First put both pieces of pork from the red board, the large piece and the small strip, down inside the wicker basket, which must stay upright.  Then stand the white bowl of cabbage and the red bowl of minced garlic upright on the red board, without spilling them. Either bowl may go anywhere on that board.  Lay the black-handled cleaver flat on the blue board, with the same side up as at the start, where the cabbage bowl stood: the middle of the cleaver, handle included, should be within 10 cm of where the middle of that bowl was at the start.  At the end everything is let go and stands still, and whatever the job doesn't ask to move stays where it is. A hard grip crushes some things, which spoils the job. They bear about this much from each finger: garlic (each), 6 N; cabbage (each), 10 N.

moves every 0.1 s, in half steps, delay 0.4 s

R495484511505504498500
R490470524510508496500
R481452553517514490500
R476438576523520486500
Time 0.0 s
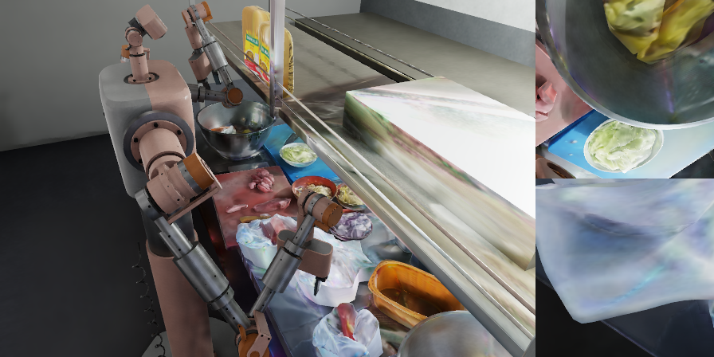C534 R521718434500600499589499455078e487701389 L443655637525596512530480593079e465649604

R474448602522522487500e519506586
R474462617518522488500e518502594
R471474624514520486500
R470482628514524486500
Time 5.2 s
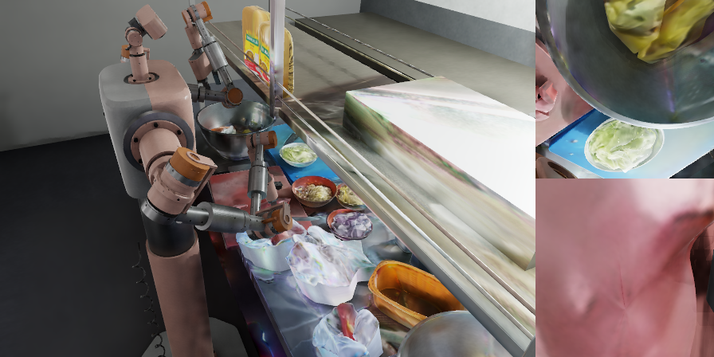C534 R502734546527596508531499405061e492688463 L443655637525596512530480593079e465649604

R571450475522496489500
R599460464530494484500e567512400
R612466453529502486500e560512388
R615470445526510489500
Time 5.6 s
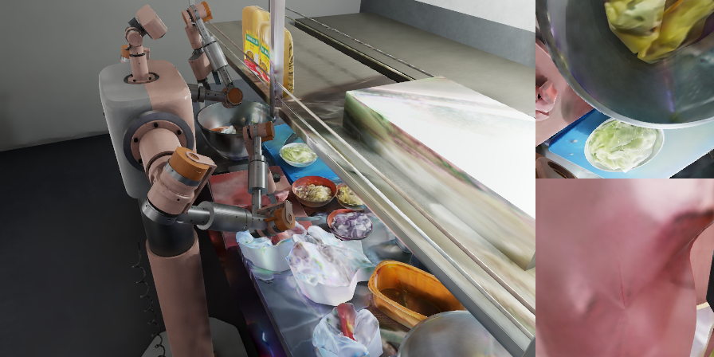C534 R502724544528595511532502405061e495687461 L443655637525596512530480593079e465649604

R616470443523516492500
R616472437520520493500
R612474436517522494500
R611478433515524495500
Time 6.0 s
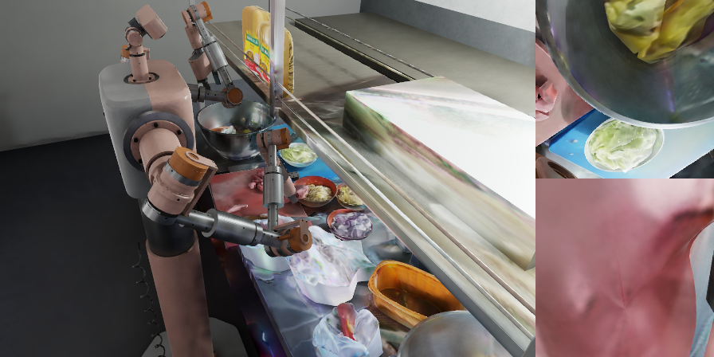C534 R522715536536588530534517407061e505689444 L443655637525596512530480593079e465649604

R609482428510528496500
R606486424506530496500e503502460
R605488422502530494500e502500468
R605490422502530494500
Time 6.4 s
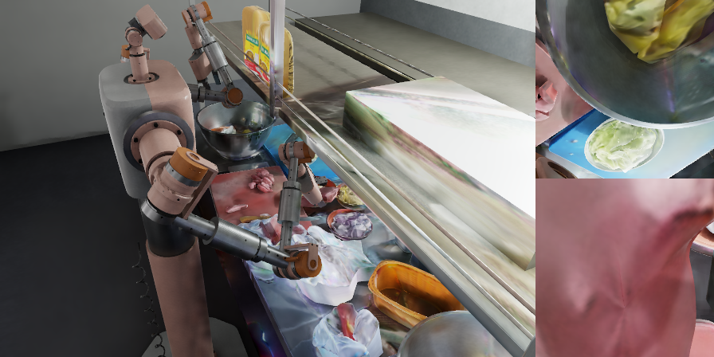C534 R546709524546581536522529407061e510690427 L443655637525596512530480593079e465649604

R598492417500530496500
R593496410497528497500
R584500400494526498500
R573502394493524501500
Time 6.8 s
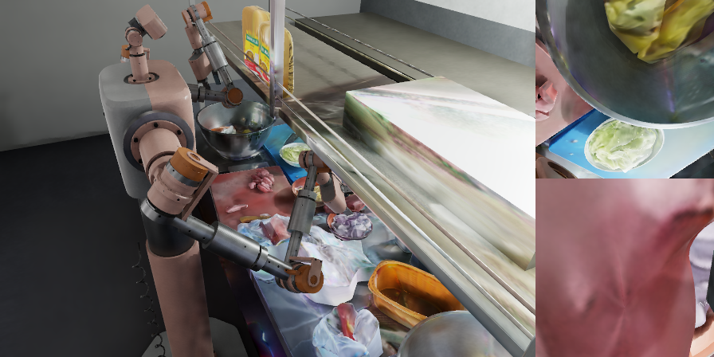C534 R567707509555578529503533406061e512689418 L443655637525596512530480593079e465649604

R568504390490522503500e505494467
R567506387490522503500e503494471
R559514386490522504500
R552518383488522508500
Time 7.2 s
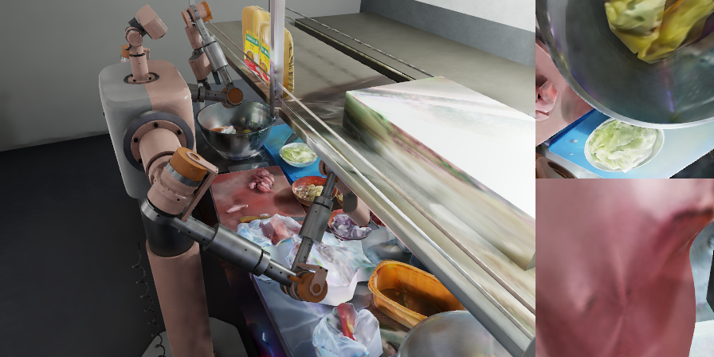C534 R585707490561578515485530406061e515687411 L443655637525596512530480593079e465649604

R537528381487520516500
R527538381487518521500
R519552395491514529500
R513562408495510535500
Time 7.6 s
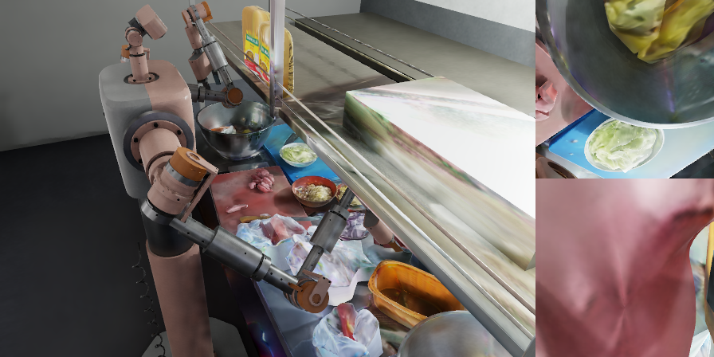C534 R598709467560580500470522407061e516685404 L443655637525596512530480593079e465649604

R508572437499508534500
R504578458504506534500e510494523
R502572479504504523500e501504524
R501564492502504512500
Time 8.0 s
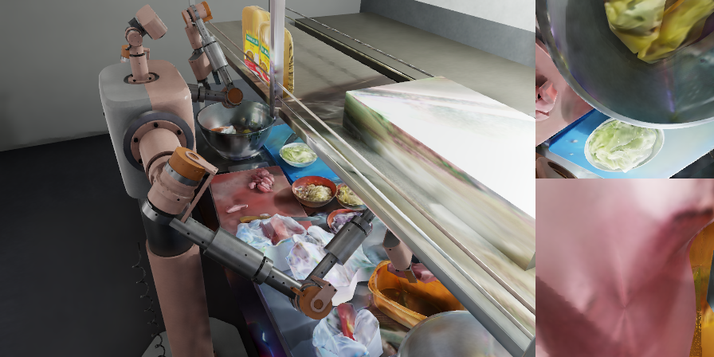C534 R603718444544589487457508410061e518682399 L443655637525596512530480593079e465649604

R499544497
R499528497
R500512500500500500514
R500504500500500500511
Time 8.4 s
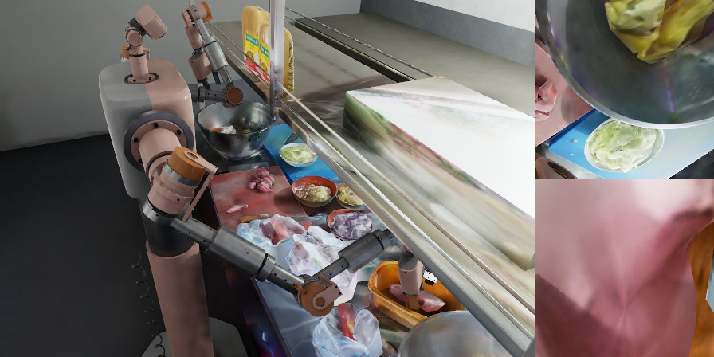C534 R605734435525596486453499412061e520680401 L443655637525596512530480593079e465649604

hold
hold
hold
hold
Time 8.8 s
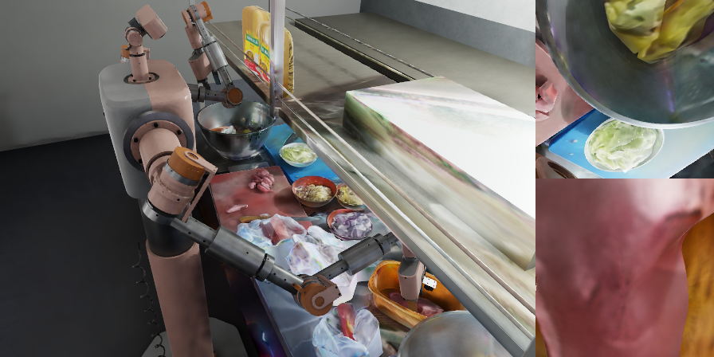C534 R605737435524596486453499412072e519681401 L443655637525596512530480593079e465649604

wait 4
R499484502
R498466504
R495440511500496496500
R498420521499492493500
R492420540494480483500
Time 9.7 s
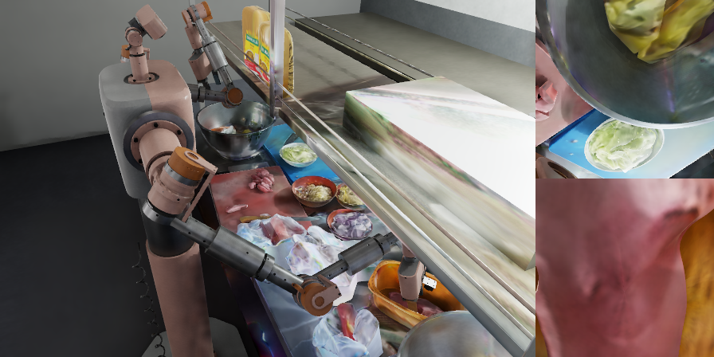C534 R605737435524596486453499412073e520681401 L443655637525596512530480593079e465649604

R488428556491470475500
R473446577493464475494
R462460593495460476494e478528513
R450468607496458479495e475532520
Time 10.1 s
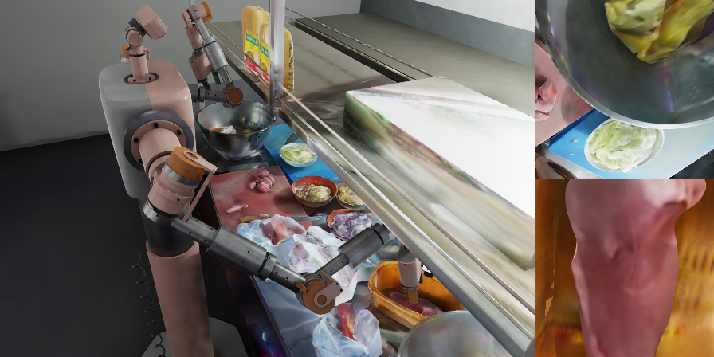C534 R604725439529595486458500409073e521680401 L443655637525596512530480593079e465649604

R443474613499458482500
R440478612500456483500
R436480610500456485500
R426486604500456489500
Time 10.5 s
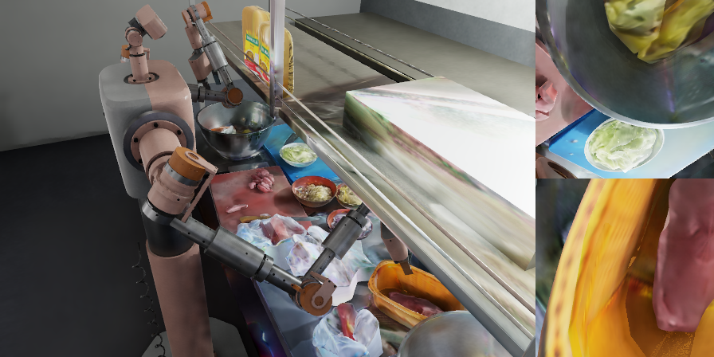C534 R598713455548587492483500401068e518683402 L443655637525596512530480593079e465649604

R417490598501458492500
R408496588502458496500
R403498586501458498500
R400500582501460498500e475522524
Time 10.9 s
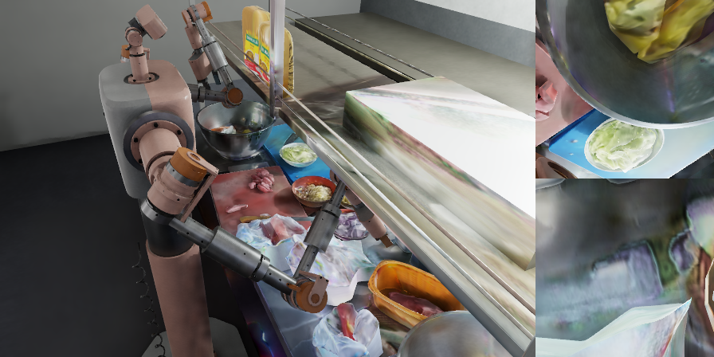C534 R586709478558581509515500401066e514687405 L443655637525596512530480593079e465649604

R400502582501462498500e475524531
R396508576502474501500
R392512570499484502500
R388516564497492501500
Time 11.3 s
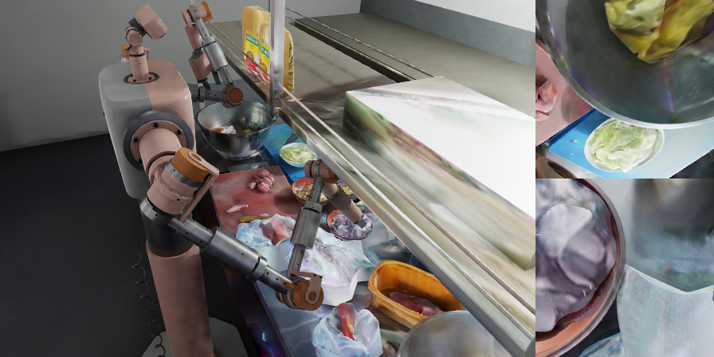C534 R567708497555579527545499411066e511690408 L443655637525596512530480593079e465649604

R386518562499498502500
R385520561
R385520561497498503500
R383518560495496507500
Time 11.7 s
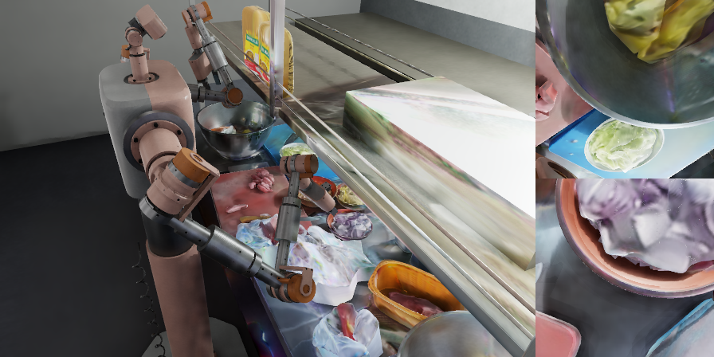C534 R545709512550579536559500419066e505695417 L443655637525596512530480593079e465649604

R382512558495496507500e444510581
R379510553491494511500
R375508548488490514500
R377506547488488514500
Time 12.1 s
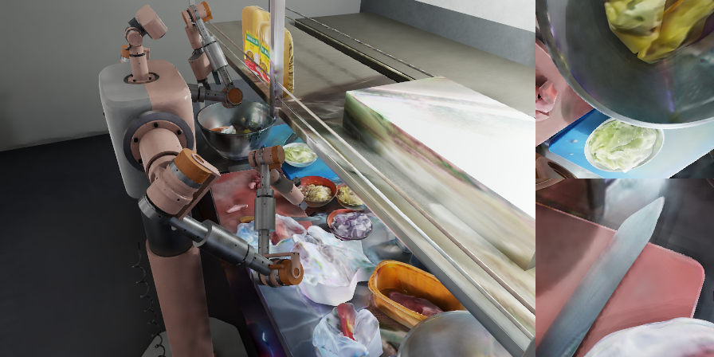C534 R521713525548581535560500420066e497698432 L443655637525596512530480593079e465649604

R377506547487488516500
R383508543487490516500
R388512541488492514500e546438573
R420526528492494510500e590428549
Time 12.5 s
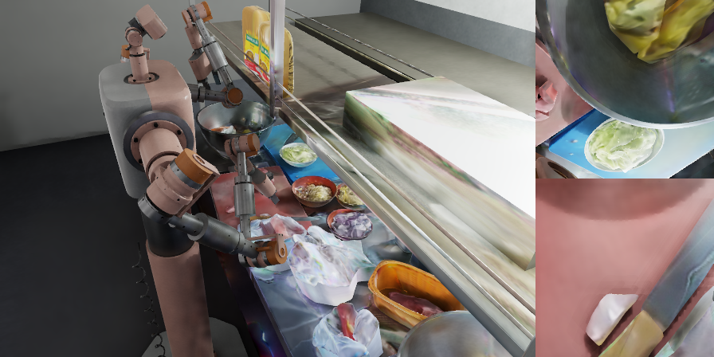C534 R497716535539587531564499423066e487698448 L443655637525596512530480593079e465649604

R465538512491488501500e572444525
R488536504496496500500e517490500
R501530498
R501516498
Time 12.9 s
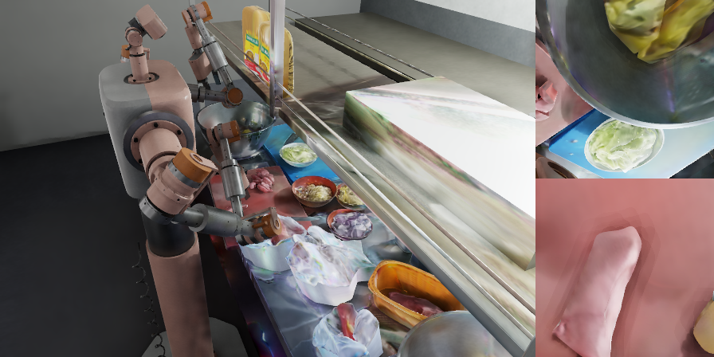C534 R472718544526593526567502426066e484692462 L443655637525596512530480593079e465649604

R501504498e491510494
Re491508496
hold
hold
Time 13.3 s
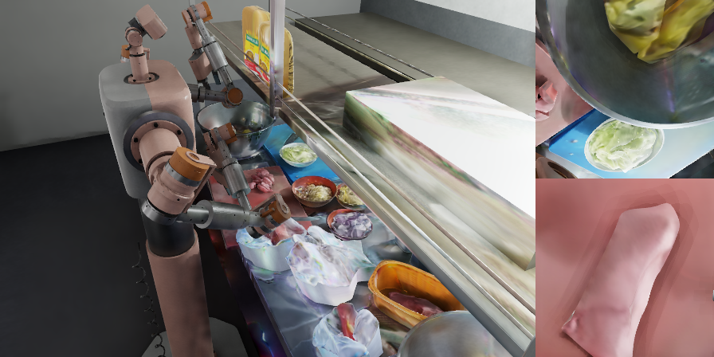C534 R469724545525594524570500428066e491687464 L443655637525596512530480593079e465649604

hold
R501514498500498500500
R503528497
R503544497e466536471
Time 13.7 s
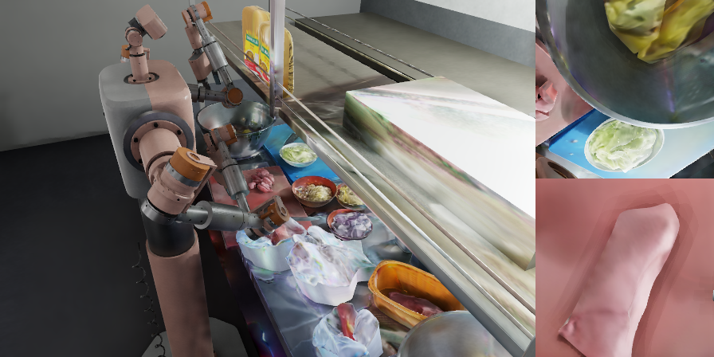C534 R469725545525594524570500428066e490689463 L443655637525596512530480593079e465649604

R503552499500498500500e453544466
R499538497
R497522497
R499510497500500500468e476514490
R500504500500500500468e479512494
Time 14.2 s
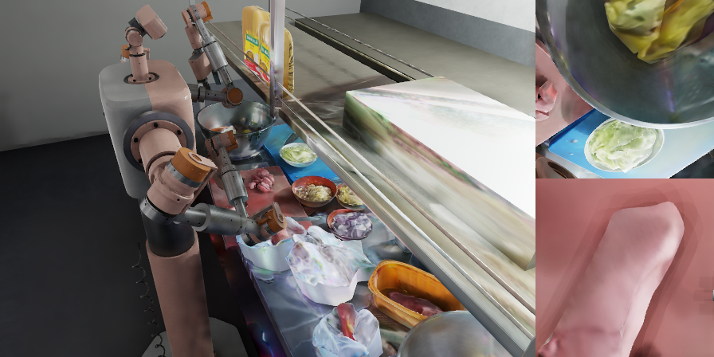C534 R470731545525594524571499430066e487692460 L443655637525596512530480593079e465649604

R500502500499502502487
hold
hold
hold
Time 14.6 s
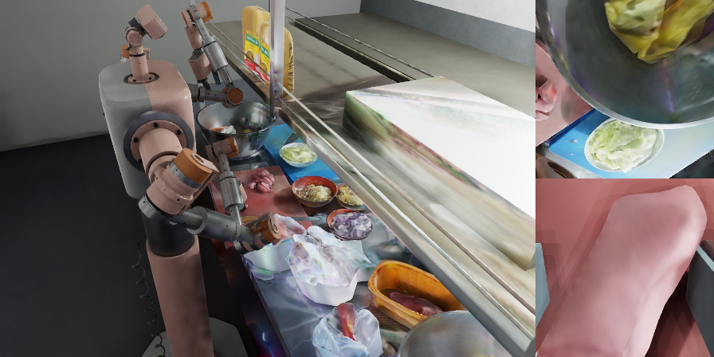C534 R470735545525594525571500430042e483696457 L443655637525596512530480593079e465649604

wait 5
R498500499500498500495
R498500499500500500495
R500502500500500500495
R500500500500500500495
R500500500500500500495
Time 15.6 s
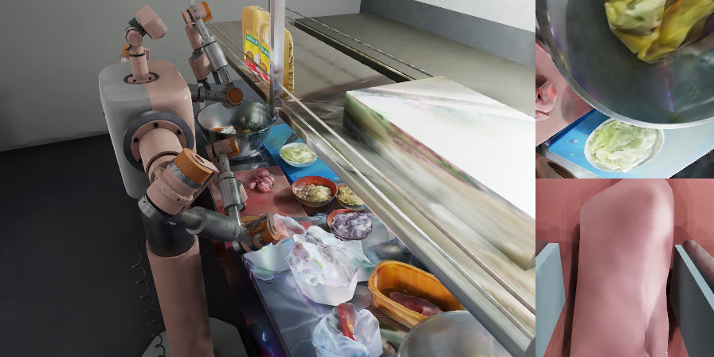C534 R470735545525594525571500429035e482697457 L443655637525596512530480593079e465649604

R500502500500500500495
R500500500500500500495
R500500500500500500508
hold
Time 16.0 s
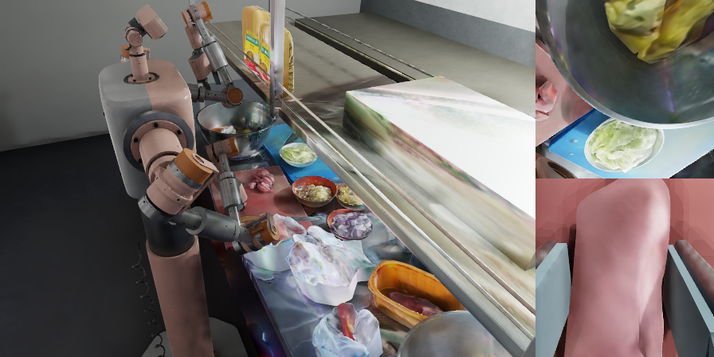C534 R470735545525594525571500430031e482697457 L443655637525596512530480593079e465649604

hold
hold
hold
R501488498
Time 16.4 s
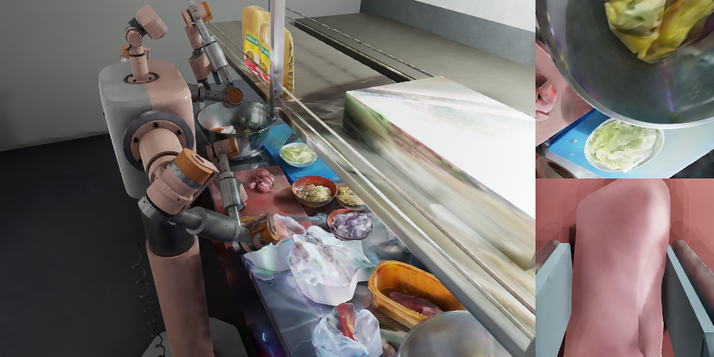C534 R470735545525594525571500429029e482697457 L443655637525596512530480593079e465649604

R503478497
R530462490503502497500
R554448485505504493500e505504487
R587448477509508489500e516508470
R609452471514512486500
R622456465515512484500
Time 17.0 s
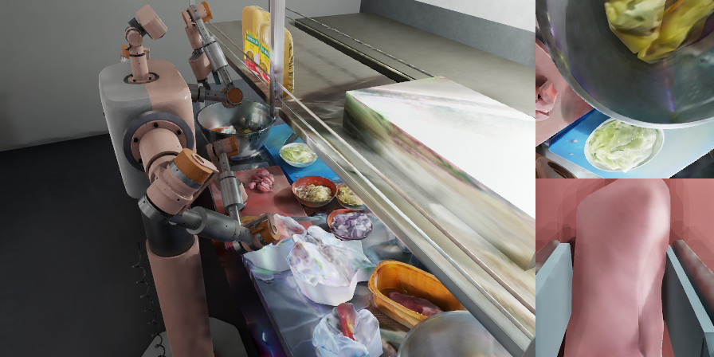C534 R471733544525594524571500429029e483696457 L443655637525596512530480593079e465649604

R626456465516514483500
R626460460513512484500
R625462458510510485500
R624466451509508489500e542494433
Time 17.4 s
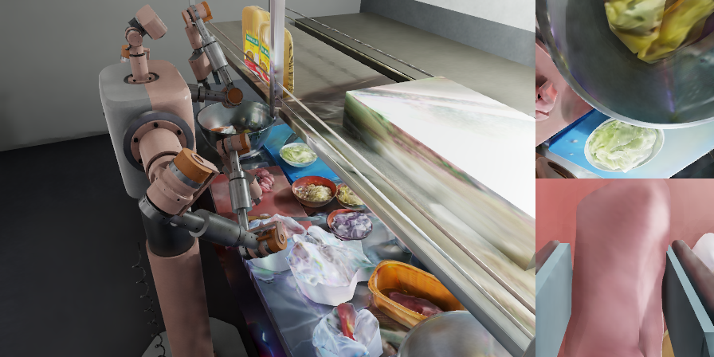C534 R489723539534589529567499425029e489697450 L443655637525596512530480593079e465649604

R622472444506506491500e537494429
R620476439504506495500
R621478435503506497500
R621476435503508497500
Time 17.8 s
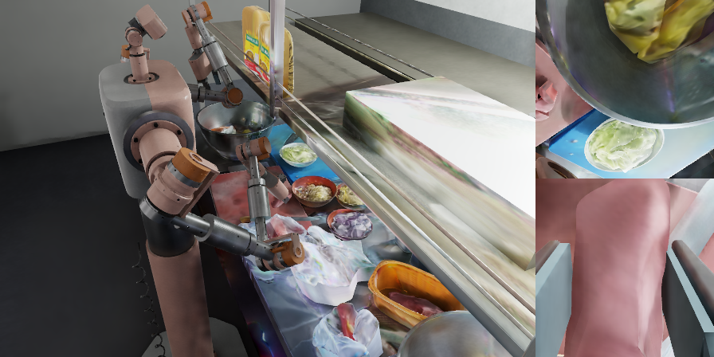C534 R515715531546582534561499420029e500695438 L443655637525596512530480593079e465649604

R620476434504508495500
R616484426502518494500
R612488420502528496500
R607494416501536498500
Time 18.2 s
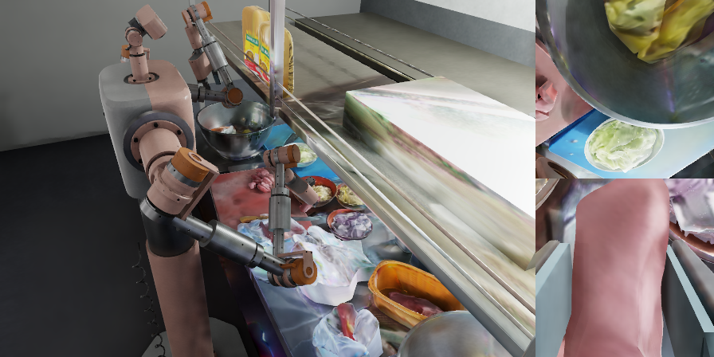C534 R539710519550579535558500419029e508693423 L443655637525596512530480593079e465649604

R607496412501544498500e503498488
R601498409500546500500e501498498
R600498409500546500500
R583506398499546502500
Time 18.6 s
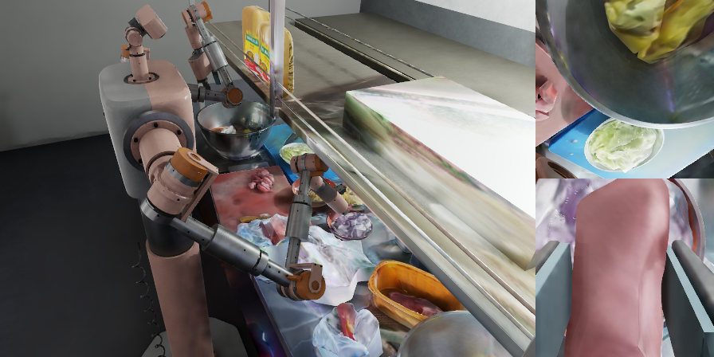C534 R563707504557577528545500411029e513689412 L443655637525596512530480593079e465649604

R568510390500546506500
R550514382502546512500
R538518373503546514500
R533522371502544516500
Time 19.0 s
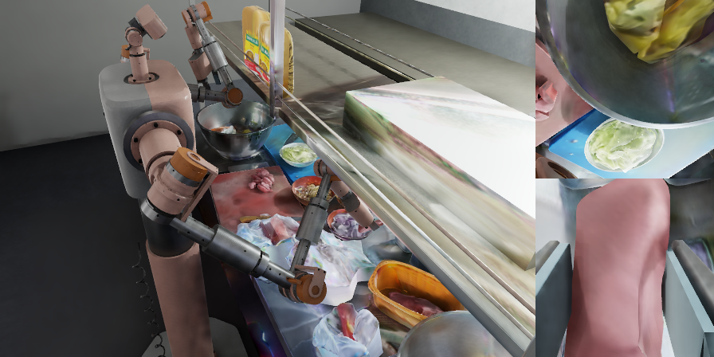C534 R583707485563577508513500401029e514688410 L443655637525596512530480593079e465649604

R532524373502544516500
R524538389505540519500e499498482
R515550400509534521500e493502484
R506560422511526522500
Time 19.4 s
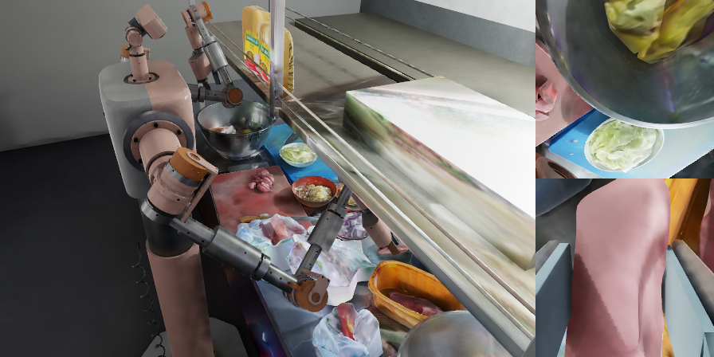C534 R594711460555583489479501402029e515686405 L443655637525596512530480593079e465649604

R500570437511520522500
R497568460507514514500
R496560477504508506500
R498544488
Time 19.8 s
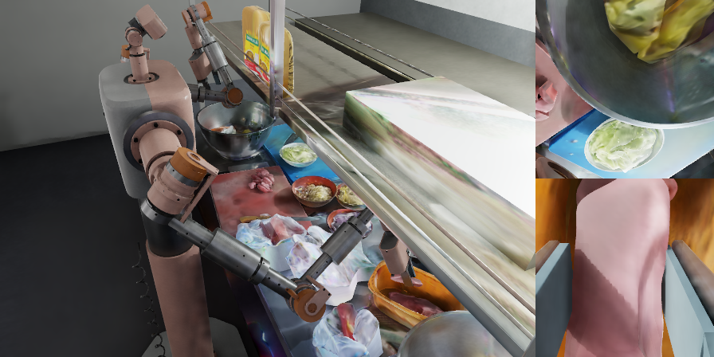C534 R598719437539590479453500412029e515685401 L443655637525596512530480593079e465649604

R500528496
R501512498500500500514
R501504498500500500513
R500500500
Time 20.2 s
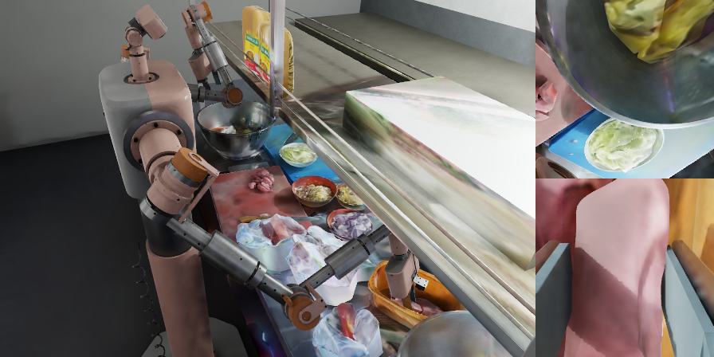C534 R598732430529594481446499416029e513687399 L443655637525596512530480593079e465649604

hold
hold
hold
hold
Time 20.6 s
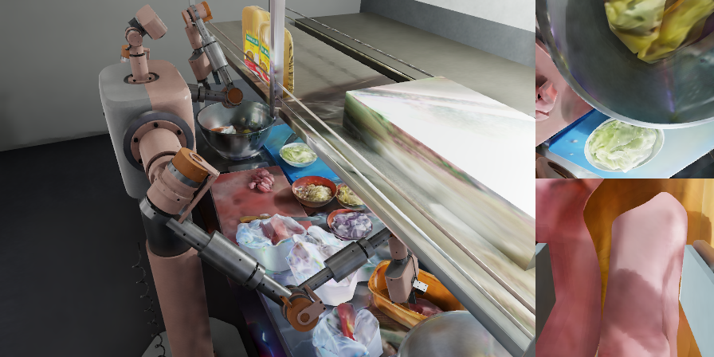C534 R598735429529594481446500416043e512688398 L443655637525596512530480593079e465649604

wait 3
R499484502
R498466504
R497442518502498496500
R499422534503496493500
R496426568507492483500
R492438594510488476500
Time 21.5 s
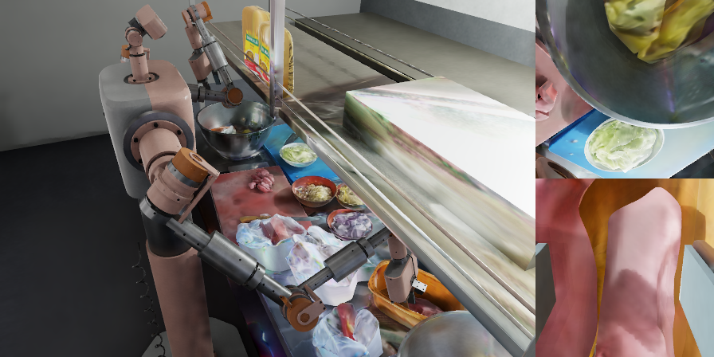C534 R597734429528594481446499416043e512687399 L443655637525596512530480593079e465649604

R479454615514488476500
R472466622520492478500
R466472626521494480500
R462474625523494481500
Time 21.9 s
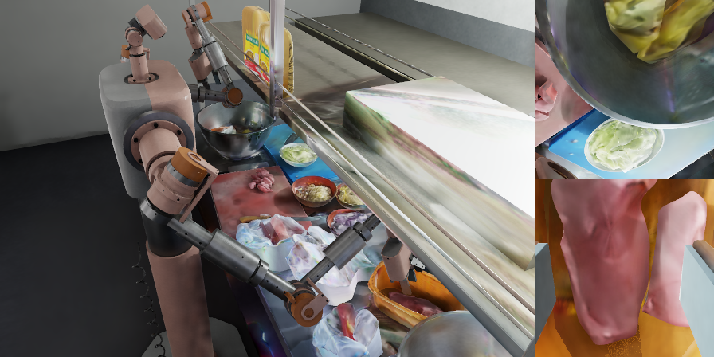C534 R597719439537592485449507414043e514686402 L443655637525596512530480593079e465649604

R452480623523494486500
R446484618522496489500e458530561
R433492611522498498500e454530566
R418500607524500505500
